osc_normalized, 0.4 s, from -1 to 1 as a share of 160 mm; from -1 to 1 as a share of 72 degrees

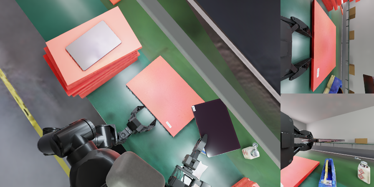R 441 -93 246, 94 34 -4, -4 -1 -100, 10. L 339 170 3, 90 7 -44, 7 -100 -1, 90. Camera 180 71 1395, 12 16 -98, 79 -61 0

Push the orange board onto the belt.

[0.000, 0.000, 0.000, 0.000, 0.000, 0.000, 1.00, 0.302, 0.085, 0.013, -0.006, 0.033, -0.010, -0.93]
